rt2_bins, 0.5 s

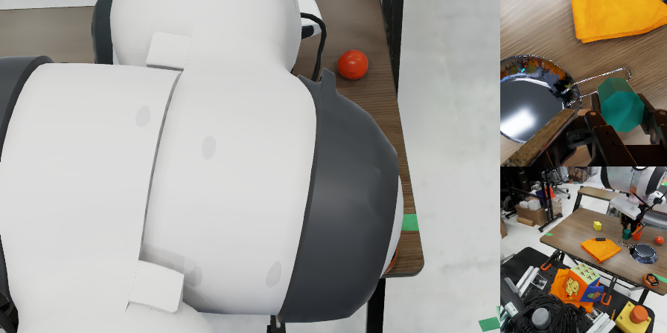R 627 -73 65, 2 -1 -100, 45 89 0, 38. Camera 88 -87 930, 47 0 -88, 1 -100 0

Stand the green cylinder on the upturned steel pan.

0 120 75 133 127 128 146 255
